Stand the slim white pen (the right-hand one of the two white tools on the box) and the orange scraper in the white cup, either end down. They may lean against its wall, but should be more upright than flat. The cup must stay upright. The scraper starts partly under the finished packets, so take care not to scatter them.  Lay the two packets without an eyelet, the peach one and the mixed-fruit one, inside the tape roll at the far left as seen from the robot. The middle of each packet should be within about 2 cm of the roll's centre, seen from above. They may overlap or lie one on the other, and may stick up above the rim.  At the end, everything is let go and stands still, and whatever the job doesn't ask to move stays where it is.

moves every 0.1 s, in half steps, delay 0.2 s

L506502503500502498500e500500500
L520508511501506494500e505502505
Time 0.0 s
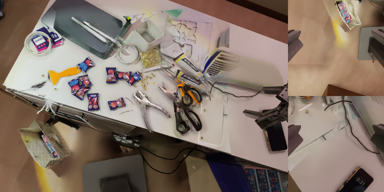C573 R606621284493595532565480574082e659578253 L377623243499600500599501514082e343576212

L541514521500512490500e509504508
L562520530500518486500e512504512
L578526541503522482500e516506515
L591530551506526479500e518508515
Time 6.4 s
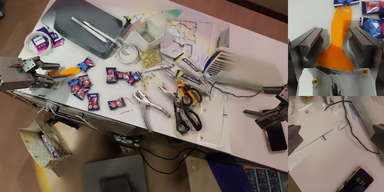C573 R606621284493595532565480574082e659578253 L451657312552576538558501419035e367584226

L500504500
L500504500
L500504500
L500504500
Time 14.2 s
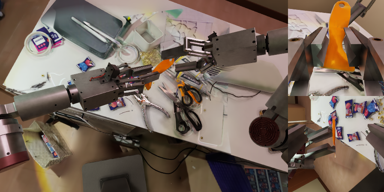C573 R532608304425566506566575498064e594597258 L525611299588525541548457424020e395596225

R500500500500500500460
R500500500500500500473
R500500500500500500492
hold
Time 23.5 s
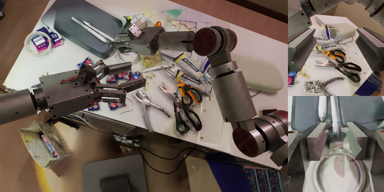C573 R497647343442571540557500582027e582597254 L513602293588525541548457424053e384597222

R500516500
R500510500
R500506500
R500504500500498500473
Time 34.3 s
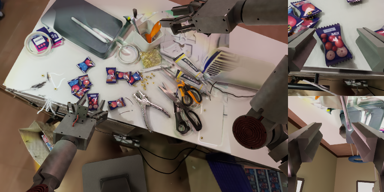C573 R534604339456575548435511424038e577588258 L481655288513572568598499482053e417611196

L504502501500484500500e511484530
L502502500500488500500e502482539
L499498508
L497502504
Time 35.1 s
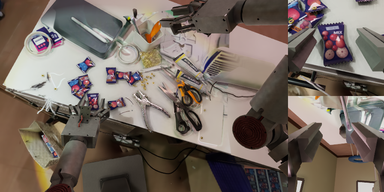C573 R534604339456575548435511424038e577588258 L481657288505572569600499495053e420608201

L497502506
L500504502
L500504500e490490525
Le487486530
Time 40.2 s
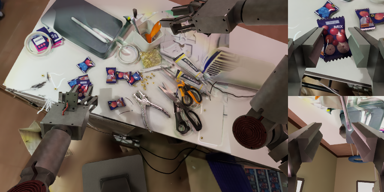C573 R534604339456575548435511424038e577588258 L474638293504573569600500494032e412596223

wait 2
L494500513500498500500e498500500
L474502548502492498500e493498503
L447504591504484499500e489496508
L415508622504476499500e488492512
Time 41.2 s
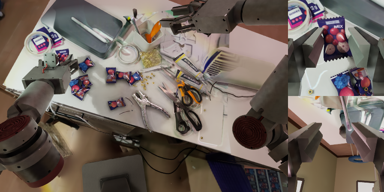C573 R534604339456575548435511424038e577588258 L453639321492571570599499512032e409594226

L399532558496484499500e490494509
L440520533498490500500e495496505
L478508513e498498502
L495500503
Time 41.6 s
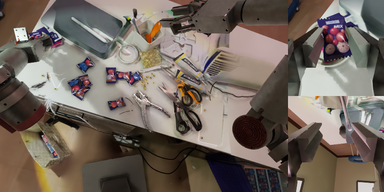C573 R534604339456575548435511424038e577588258 L430646337483572567597500526032e406592228

hold
hold
hold
hold
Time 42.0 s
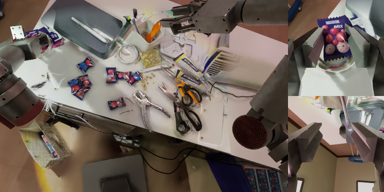C573 R534604339456575548435511424039e577588258 L428647338482572567596500527032e406592228

L502510498
L505520497
L505524497
L505526497
L505526497
L502526498e494498501
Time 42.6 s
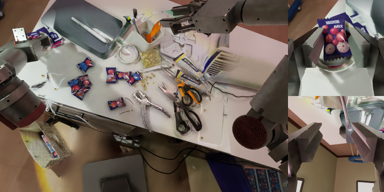C573 R534604339456575548435511424038e577588258 L429650338482572567596499527032e406593228

L500520498e491496505
L498512502
L498506500500500500514
L498502500500500500509
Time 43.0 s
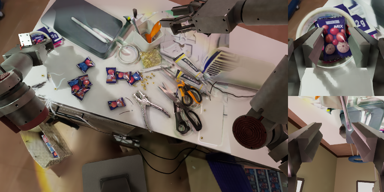C573 R534604339456575548435511424039e577588258 L430654338482572567596499527032e406593227

L498502498500500500505
hold
hold
hold
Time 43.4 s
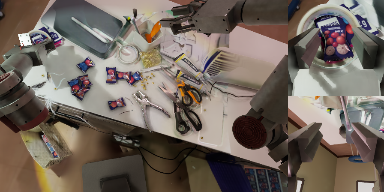C573 R534604339456575548435511424039e577588258 L430654338482572567596499527041e406593227

L500490498
L503476494
L504456490500500500513
L504440487500500500513
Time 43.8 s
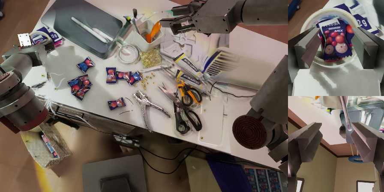C573 R534604339456575548435511424039e577588258 L430653337482572567596499527041e405593228

L505426485500500500510
L503420482e485478520
L504450490e487482516
L498482500
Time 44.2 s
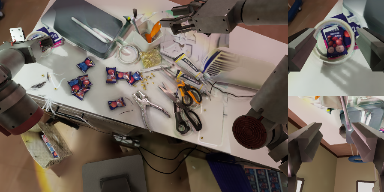C573 R534604339456575548435511424039e577588258 L431641334482572567596500526053e404592229

hold
hold
hold
hold
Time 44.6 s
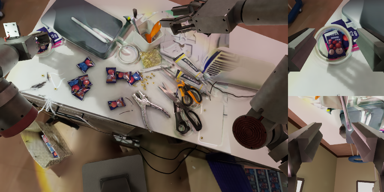C573 R534604339456575548435511424039e577588258 L431636333482572567596500526053e403589231

L510500500e502498500
L540500501502506498500e510494504
L577498499504514499500e517488507
L611500492504520499500e527482509
L632504485504522499500e535476510
L644510475505524497500e541474511
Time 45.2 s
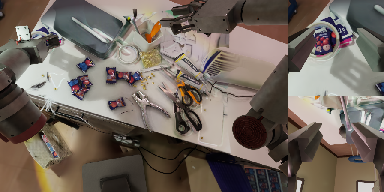C573 R534604339456575548435511424039e577588258 L441637333486571569598499521053e405588232

L646518465504526499500e541472509
L635528457504524501500e545470507
L621532453504522503500e546470506
L601536454501520504500e544472501
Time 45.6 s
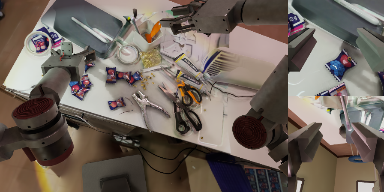C573 R534604339456575548435511424039e577588258 L470641327499569572600496504053e413582234

L580538458501518504500e540476501
L561536463502514502500e535480498
L543530471501510504500e529484497
L528524480501506504500e525486496
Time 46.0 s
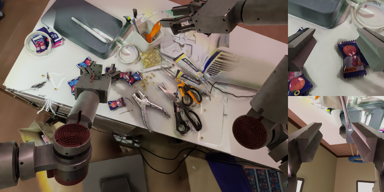C573 R534604339456575548435511424039e577588258 L489649317507569572600498492053e422577234

L516514488e514492498
L507504497e504496501
hold
hold
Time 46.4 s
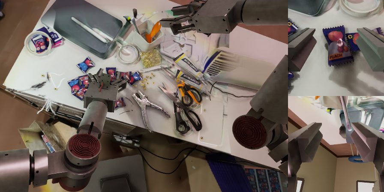C573 R534604339456575548435511424039e577588258 L494653314509568572599500488053e426575233

hold
hold
L502498500500502500460
L502496500500502500460
L500494502500500500467
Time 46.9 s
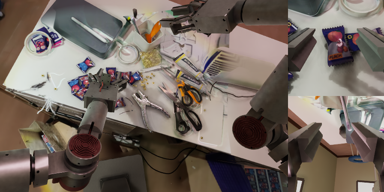C573 R534604339456575548435511424039e577588258 L494653314509568572599500488048e427575233

L500496502500500500486
hold
hold
L500502500
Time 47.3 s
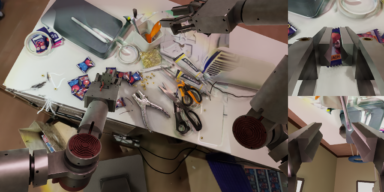C573 R534604339456575548435511424039e577588258 L495653314509568572599500487010e426574234

L500504500
L500506498
L500504500
L500504500
L500504500e504490503
L500506500e504490503
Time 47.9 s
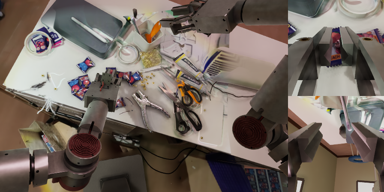C573 R534604339456575548435511424039e577588258 L495653314509568572599500487010e427574234

L500502502
L500504500
L500504500
L500504500
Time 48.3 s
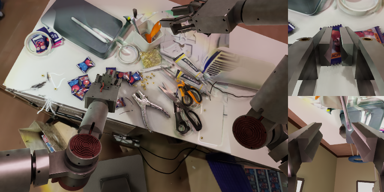C573 R534604339456575548435511424039e577588258 L495654314510568572599500487010e427574234

L502504500
L502506500
L500506500
L500506498
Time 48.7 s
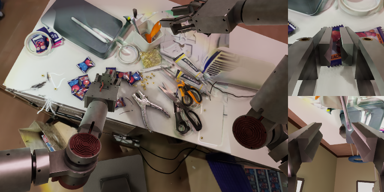C573 R534604339456575548435511424039e577588258 L494655314509568572599500487010e427574234

L500504500
hold
hold
hold
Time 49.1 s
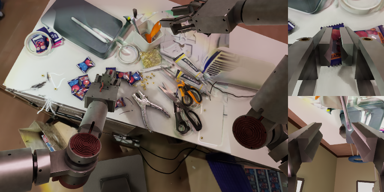C573 R534604339456575548435511424039e577588258 L494656314509568572599500487010e427574233

hold
L500502498
L500504500
L500504500
L500504500
L500504500
L500504498
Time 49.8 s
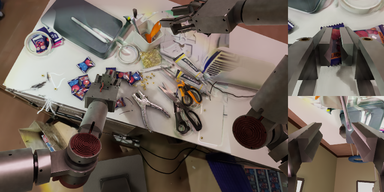C573 R534604339456575548435511424039e577588258 L494656314509568573599500487010e427575233

L500500500
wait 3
L499502492
L498500486
L500500490
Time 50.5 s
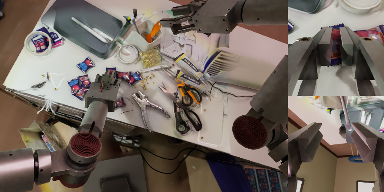C573 R534604339456575548435511424039e577588258 L494656314509568573599500487010e428575233

L499502492
L498502488
L498502489
L497504491
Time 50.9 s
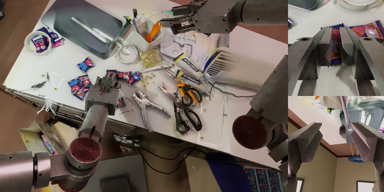C573 R534604339456575548435511424039e577588258 L495656312510568573599500487010e427575233

L498502489
L498502489
L499502492
L499502492
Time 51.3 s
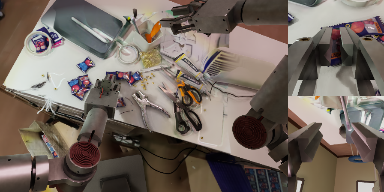C573 R534604339456575548435511424039e577588258 L494656310510568573599500487010e426575233

L499502492
L499502492
L499502494
L499502494
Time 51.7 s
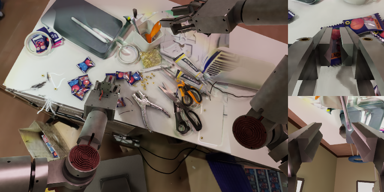C573 R534604339456575548435511424039e577588258 L494656309509568573599500487010e426576233

L499500494
L499502496
L499502496
L499500496
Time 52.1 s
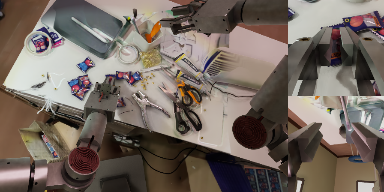C573 R534604339456575548435511424039e577588258 L494656307509568573599500487010e426576233

L499500494e501492504
L499502494
L499500496
L499500496
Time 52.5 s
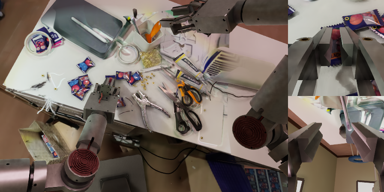C573 R534604339456575548435511424039e577588258 L494656306509568573599500487010e425575234

L499502496
L499502496
hold
hold
